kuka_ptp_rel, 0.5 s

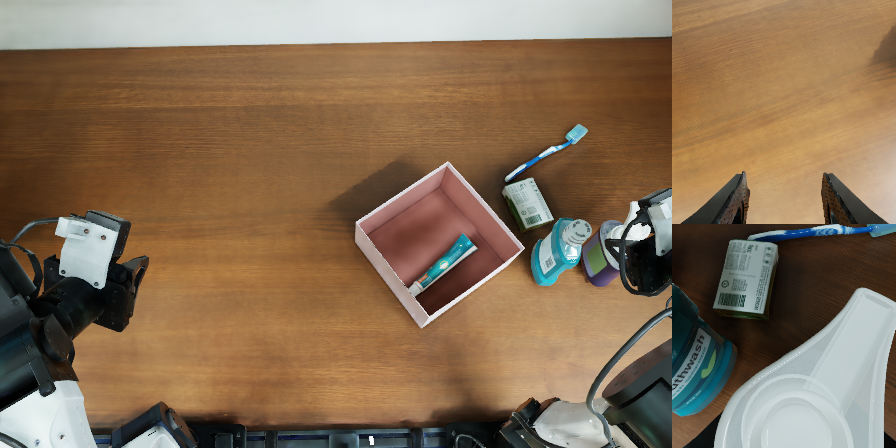R joints -52 94 59 -43 -41 -72, 288 -428 117, 62 28 -73, 43 -90 1, 43. L joints 31 48 55 -62 35 40, 224 272 250, 70 -24 -68, -32 -95 0, 35. Camera -1 7 920, 37 0 -93, -1 -100 -1

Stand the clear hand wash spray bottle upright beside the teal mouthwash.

R: PTP_REL {A1 -0.07, A2 -0.10, A3 0.09, A4 -0.05, A5 -0.09, A6 -0.17}
R: GRIP(29.8)
L: GRIP(35.4)
